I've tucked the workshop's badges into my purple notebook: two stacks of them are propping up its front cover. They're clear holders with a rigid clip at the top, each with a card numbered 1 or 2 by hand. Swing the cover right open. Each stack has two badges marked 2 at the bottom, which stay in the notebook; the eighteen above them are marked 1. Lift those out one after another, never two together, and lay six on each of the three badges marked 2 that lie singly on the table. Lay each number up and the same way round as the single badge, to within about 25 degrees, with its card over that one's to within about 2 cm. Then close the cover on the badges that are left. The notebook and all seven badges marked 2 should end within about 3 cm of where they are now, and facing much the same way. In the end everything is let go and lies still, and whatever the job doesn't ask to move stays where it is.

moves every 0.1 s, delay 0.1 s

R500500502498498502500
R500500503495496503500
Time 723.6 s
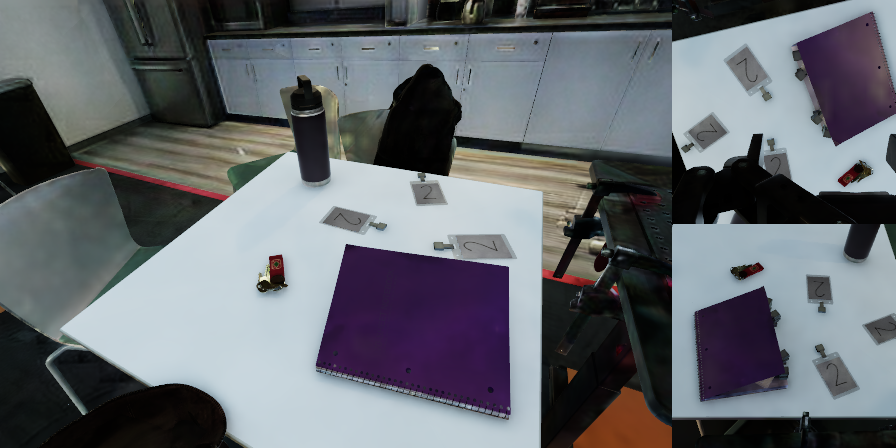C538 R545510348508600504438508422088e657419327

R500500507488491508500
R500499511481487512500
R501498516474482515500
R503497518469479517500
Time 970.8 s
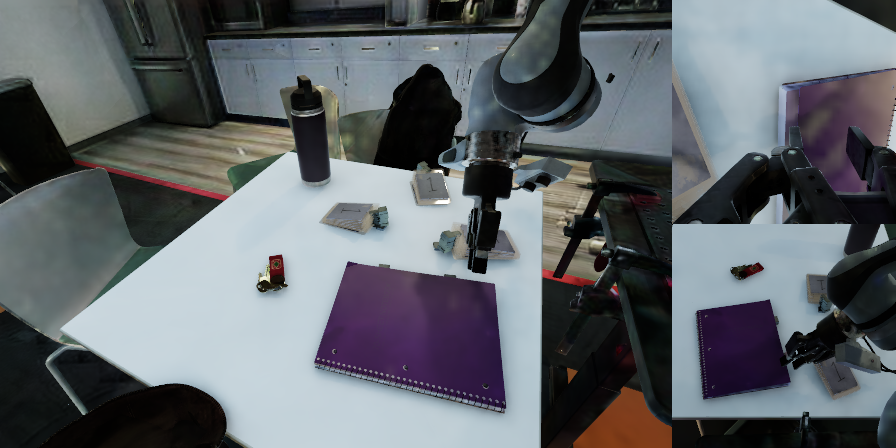C538 R552606350485580441481439423041e625459400

R510447509527499491540
R513445509532499489537
R512445508536498488527
R511446509538499488518
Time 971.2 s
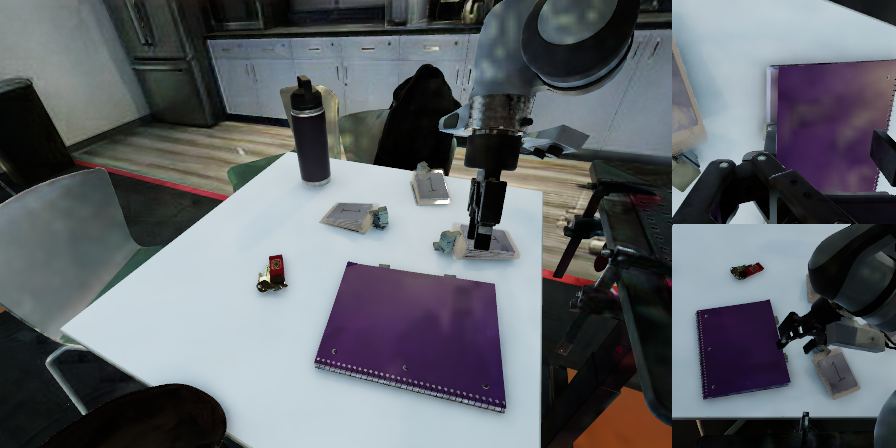C538 R551592351491592462478461411079e622440380

R510451510535499490508
R510457511532500491500
R511468512522501493500
R511479513514502495500
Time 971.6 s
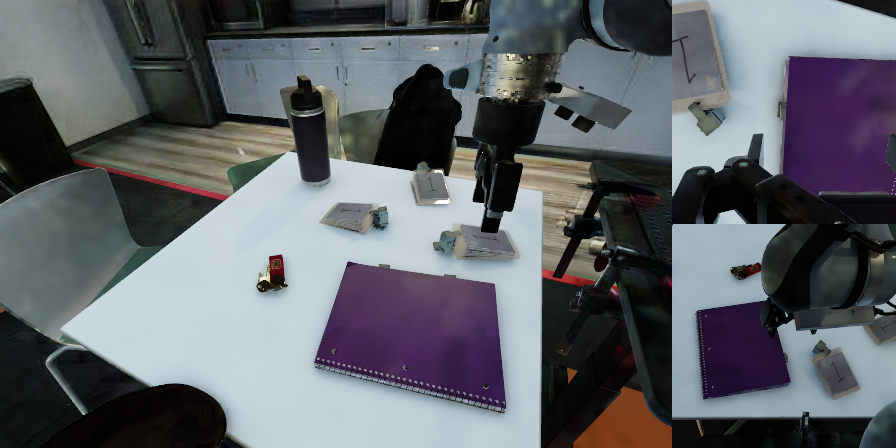C538 R550579350497600494478493403088e622425352

R512491512507502496500
R512499510503501496500
R512503507501500496500
R510504504500500496500
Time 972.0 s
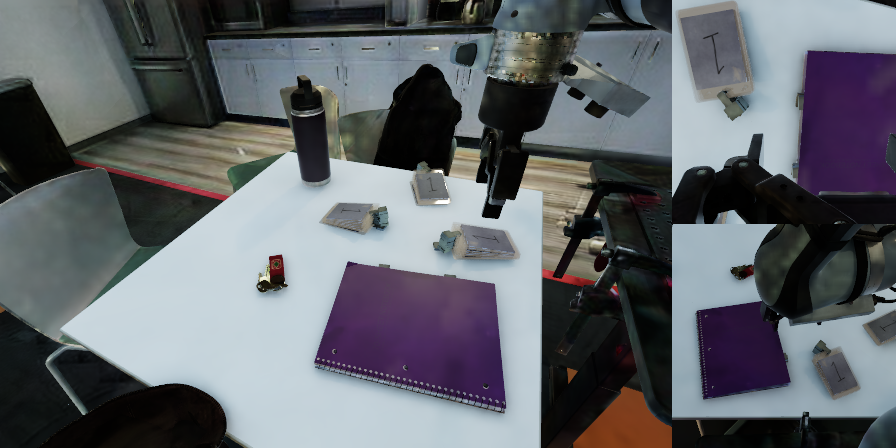C538 R551576352497600500476500403088e626423344

R509504503499500496500
R509504502499500497500
R506503502
R504502501
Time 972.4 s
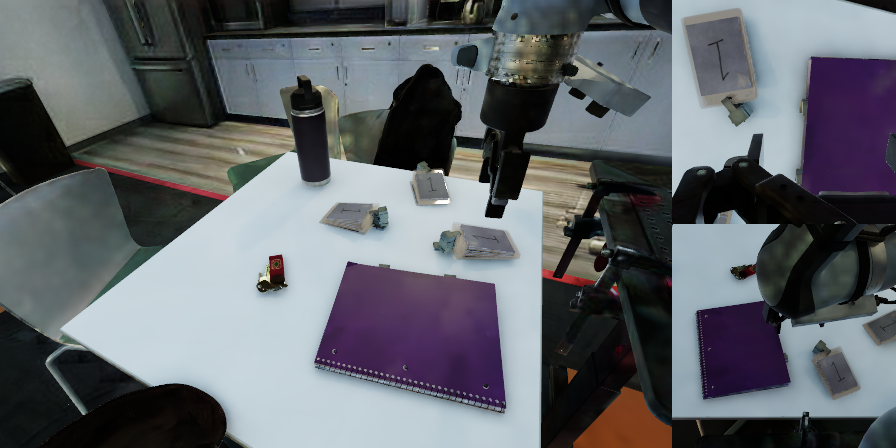C538 R553576353499600501476500403088e626423344

R502502501
R501501500
hold
hold
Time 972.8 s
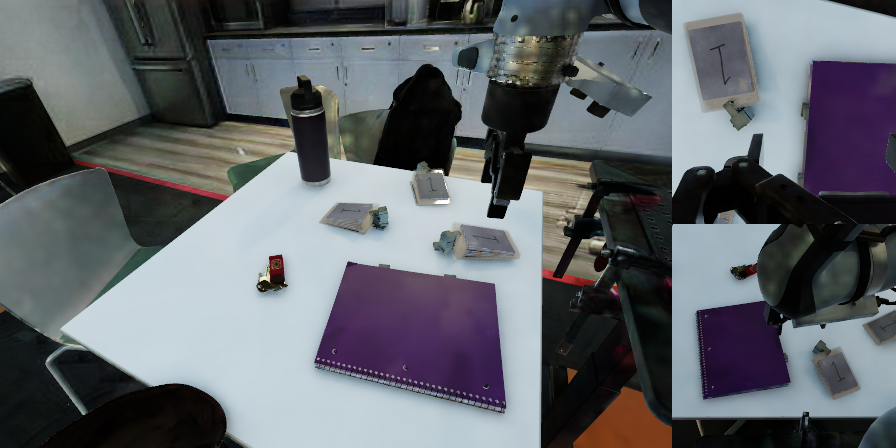C538 R553577353500600500476500403088e626423344

hold
hold
hold
hold
hold
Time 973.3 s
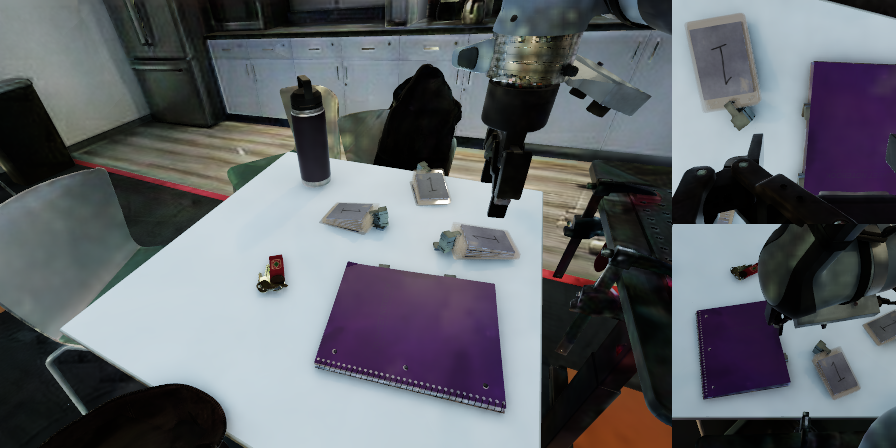C538 R553577353500600500476500403088e626423344

hold
hold
hold
hold
hold
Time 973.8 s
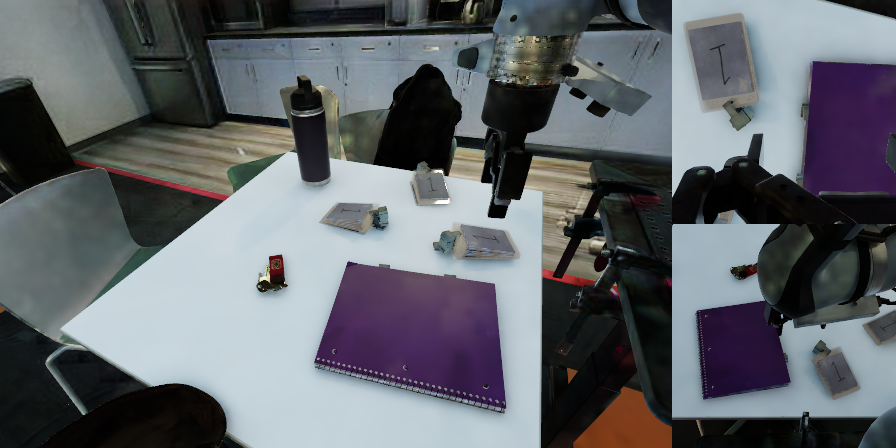C538 R553577353500600500477500403088e626423344

done
